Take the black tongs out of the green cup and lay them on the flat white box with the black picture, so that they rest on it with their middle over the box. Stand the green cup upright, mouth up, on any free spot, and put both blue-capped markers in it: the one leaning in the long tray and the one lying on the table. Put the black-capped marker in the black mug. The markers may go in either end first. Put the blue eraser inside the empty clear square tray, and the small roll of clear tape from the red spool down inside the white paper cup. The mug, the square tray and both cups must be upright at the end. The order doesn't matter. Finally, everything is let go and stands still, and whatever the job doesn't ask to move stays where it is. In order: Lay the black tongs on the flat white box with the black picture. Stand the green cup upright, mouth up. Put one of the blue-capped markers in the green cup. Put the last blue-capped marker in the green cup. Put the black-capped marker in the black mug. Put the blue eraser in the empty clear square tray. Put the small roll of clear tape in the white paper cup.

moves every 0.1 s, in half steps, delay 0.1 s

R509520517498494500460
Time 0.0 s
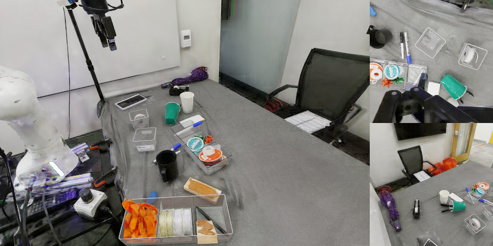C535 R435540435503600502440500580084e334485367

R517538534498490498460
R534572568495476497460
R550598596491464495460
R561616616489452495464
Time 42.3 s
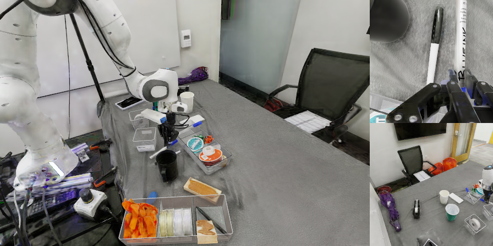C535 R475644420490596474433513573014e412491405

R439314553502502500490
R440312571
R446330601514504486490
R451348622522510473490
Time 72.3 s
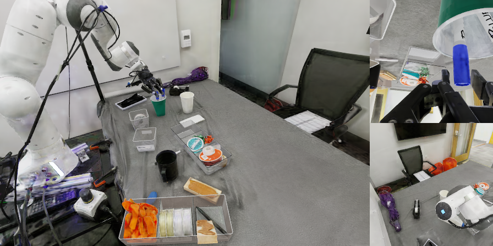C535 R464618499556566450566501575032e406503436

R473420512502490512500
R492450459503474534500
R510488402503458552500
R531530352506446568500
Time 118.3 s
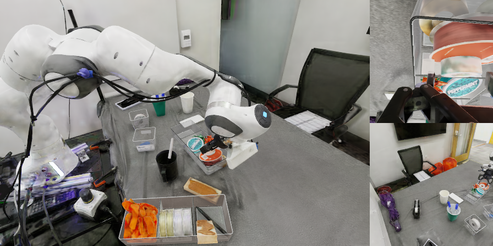C535 R523641405464578551418499443067e443530370

R495520497495494495500
R497516496495494495500
R499514494495494493500
R499512494495494493500
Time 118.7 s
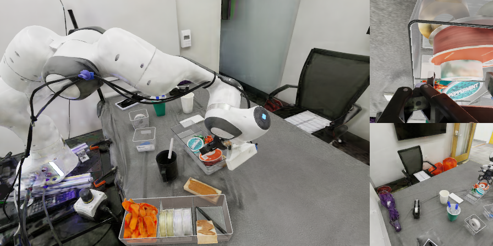C535 R523642405463577552418499443067e443531370

R499512494495494493500
R495510495493494495500
R493506495493496497500
R493502495
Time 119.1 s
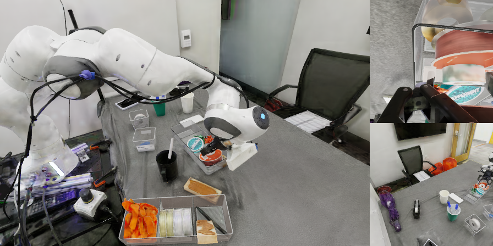C535 R523644405465579550419500442067e443531370

R495496495
R495492495
R497490494
R498494498
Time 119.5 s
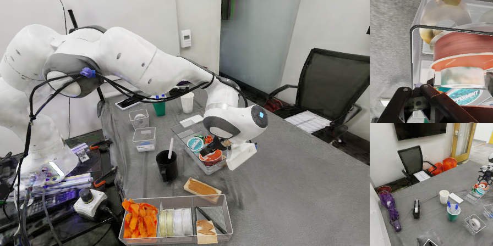C535 R523644404465580548419500441067e443530371

hold
hold
hold
hold
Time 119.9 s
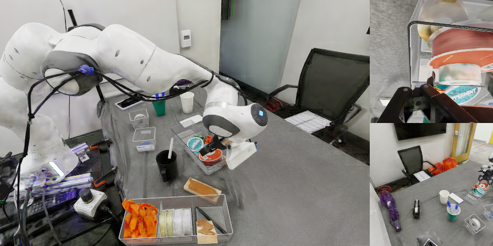C535 R522644404464580548419499441067e443529371

hold
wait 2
R502500502502500502460
R502500502502500502460
R502500502502500502460
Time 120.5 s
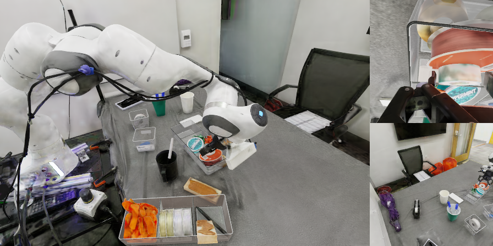C535 R522644404464580548419499441055e443529371

R502500502502500502460
R502500502502500502460
R502500502502500502460
R502500502502500502460
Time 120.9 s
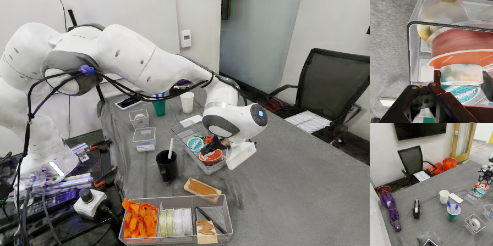C535 R522644404464580548419499441052e443529371

hold
hold
hold
hold
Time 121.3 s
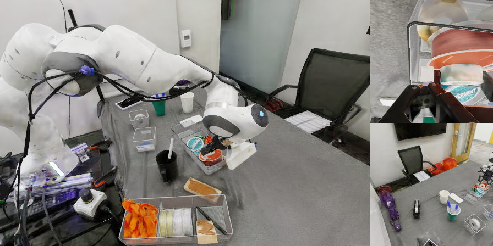C535 R523644404464580548419499441052e443530371

hold
hold
R497476496
R495450493
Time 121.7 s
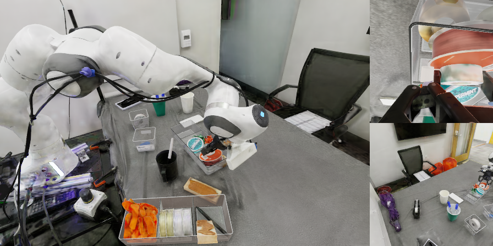C535 R523644404464579549419499441052e443529371

R485414494492510501490
R475382495482516503490
R440370533462534505490
R403370571445550508490
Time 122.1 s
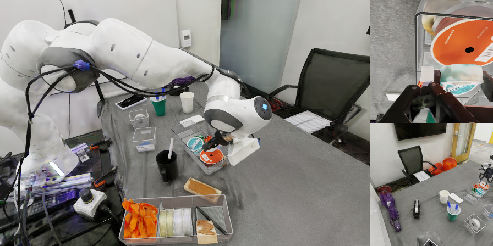C535 R524633404466581547416496446052e439522373

R376402605428562508490
R356436622418566508490
R349472617414568506490
R352494606414570504490
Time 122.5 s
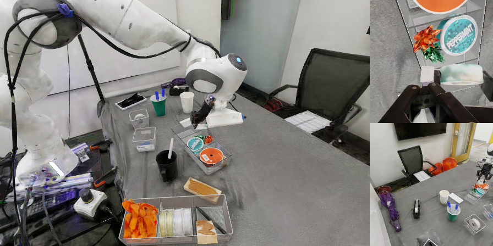C535 R511621426470592527406476478052e429503386

R364510596415572500490
R378520592417574500490
R390530593419574498490
R397538598419574498490
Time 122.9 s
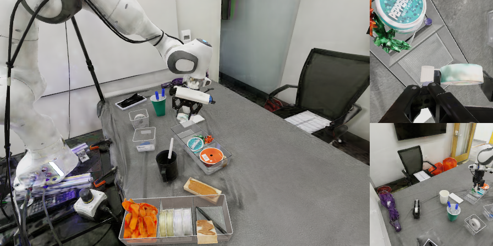C535 R493624445470595498407471521052e421497403

R401552601419572500490
R412568608419572501490
R437584594426564503490
R459598579434556501490
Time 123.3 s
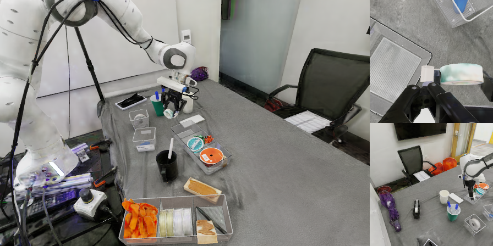C535 R474632464462589474422484560052e422505419

R488596542451540499490
R506586515465528497490
R518562495479518497490
R518540487485510496490
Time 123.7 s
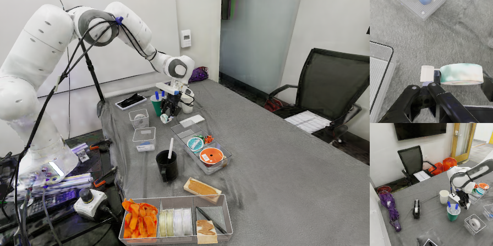C535 R470647471455582464433495574052e427519430

R517524490491506495490
R511516492493504495490
R509512493493502495490
R507512493493502495490
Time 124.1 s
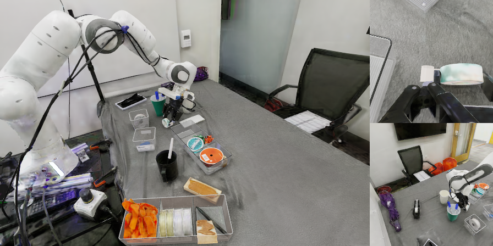C535 R471651470454581464434496575052e429524432

R507508493493502495490
R507504493493502495490
R507504493495502495490
R507504493495502495490
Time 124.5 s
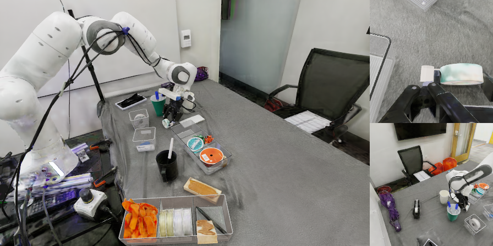C535 R471652470454581464434496575052e429525432

R507504493495502493518
R507504493495502493518
R507504493495502495518
R507504495497500494512
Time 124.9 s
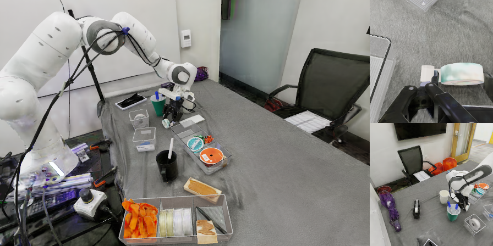C535 R471652469454581463435498576065e429525432

R506500499
R504498501
hold
R500496500
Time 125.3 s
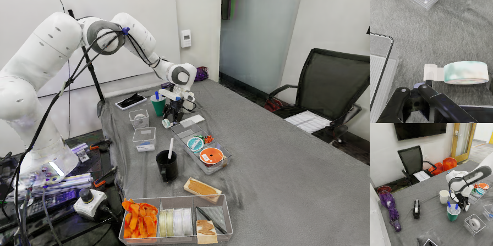C535 R472653470456581462435500576070e429525433

R500496498
R500496498
R498496498
R498494498
R498494498
R498496498
R497496496
R495496497
R495498497
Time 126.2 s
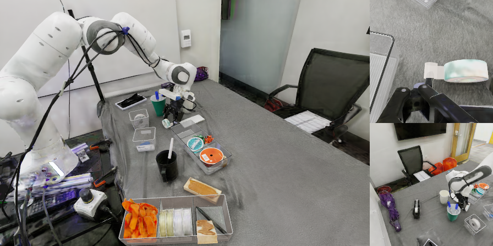C535 R473652470456582462435500576070e429525433

R495498497
R495500497
hold
hold
hold
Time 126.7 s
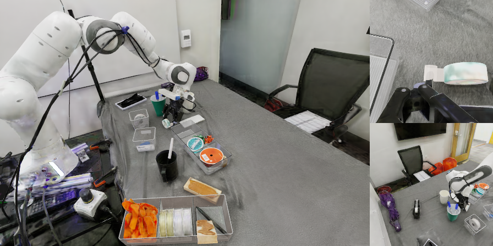C535 R472652469456581462435500576070e429524432

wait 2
R505476509
R510450515
R513428522500504502500
R512412525499510504500
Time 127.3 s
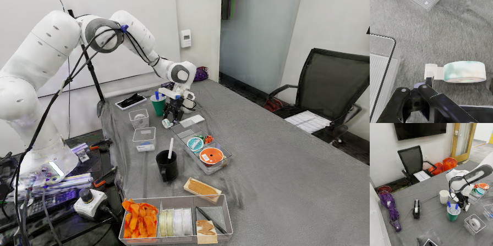C535 R474649470457582463435500576070e428523432

R507426517499534508500
R503446508500558512500
R503470493500580516472
R505484481501594518472
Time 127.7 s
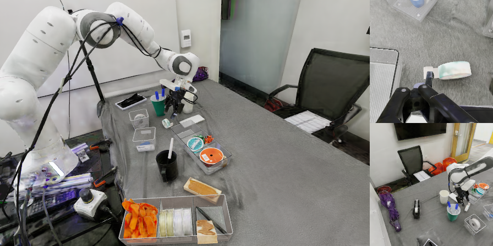C535 R475640472451582470447500585068e428519429

R505488477501600518475
R501490478501602518484
R497488482501602518492
R498488486500602516500
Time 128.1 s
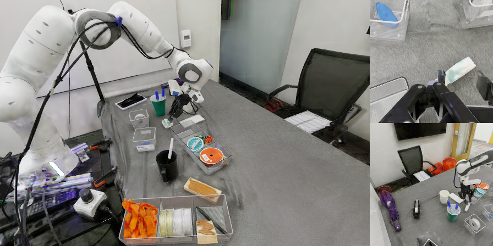C535 R477639467437577503501496600042e432517419

R496488486500602514500
R498488484500602514500
R495486482500598514500
R497484478500592512500
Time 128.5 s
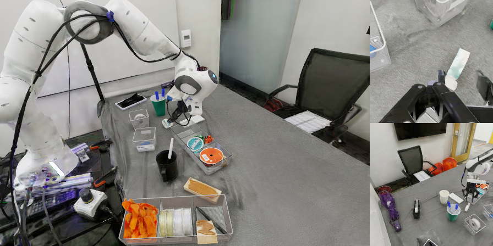C535 R479639463442573536549497587042e432511411

R495484482499574510500
R496484486499558508500
R496484499501538506500
R497486508501522504500
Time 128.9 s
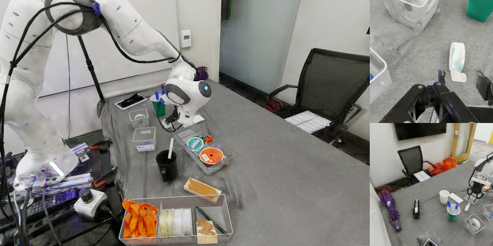C535 R479639459453571552574499567042e429505405

R500488512501512504500
R502490516501508504500
R504492516502506502500
R506494515502506502500
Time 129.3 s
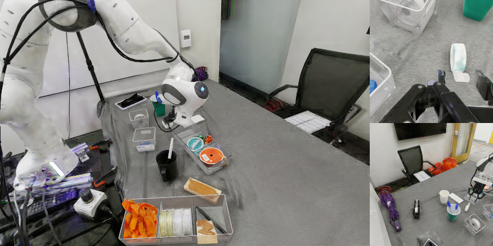C535 R478638459455571553576500565042e428503405

R504494514
R504496512
R503498508
R503500504
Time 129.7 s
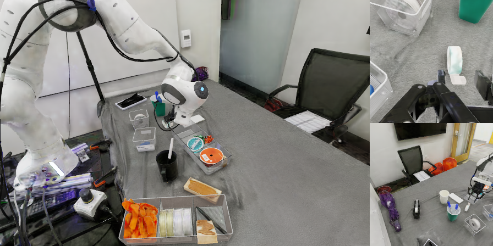C535 R479637460455571555578500563042e428503405

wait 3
R498514514500494500500
R492528527500488500500
R487540534500486500500
R485550535500486500500
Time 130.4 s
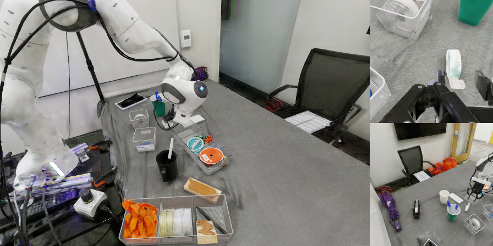C535 R477638463454570554577500564042e428504406

R487552524500488500500
R492546515500492500500
R495540511500494498500
R497534510502494498500
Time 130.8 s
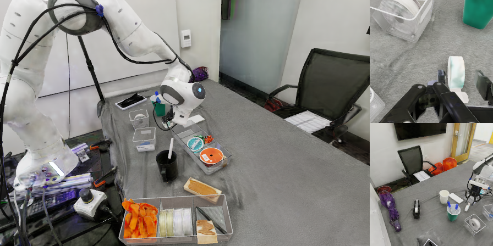C535 R474643467452571552575502566042e429506408

R497530510502494498500
R497530510502494498500
R501526508504494497500
R503522506504496499500
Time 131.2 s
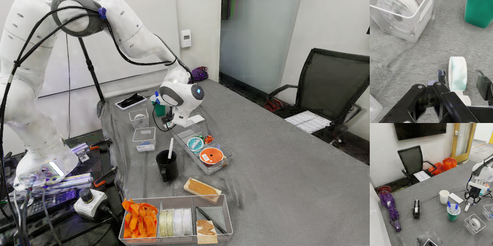C535 R473645468452571552575502567042e430507409

R505518503
R507516503
R507516503504496497500
R507516503504496497500
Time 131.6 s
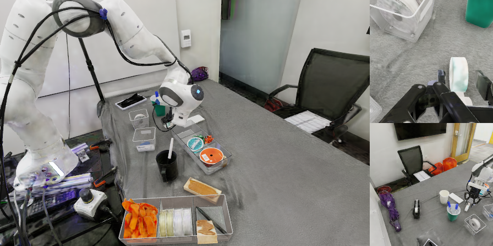C535 R473645468452571552575502567042e430508409

R506514501
R504512501
R504506501
hold
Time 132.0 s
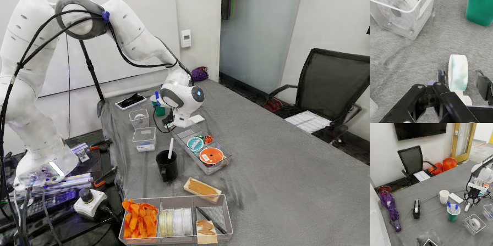C535 R473647469452571552574500568042e431509409

hold
R500496498
R498496498
R498496498
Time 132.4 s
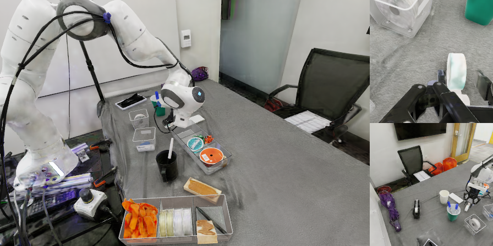C535 R474647469452571552573500568042e431509409

R498496498
R498496498
R498496498
R498496498
R498496498
R498496498
R498496498
R498496498
R498496498
R498496498
R498496498
R498496498500500502460
R496498499500500502460
R496498499500500502461
R496498499500500502470
